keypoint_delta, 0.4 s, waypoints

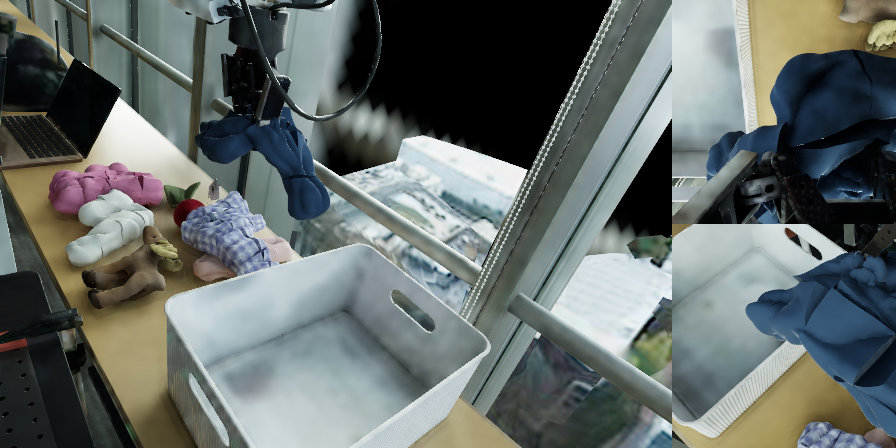R -82 208 600, 4 100 0, -62 3 79, 46. Camera 554, 11 48 87, 97 -22 0

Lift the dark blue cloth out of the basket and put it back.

R656504425466502534513499470
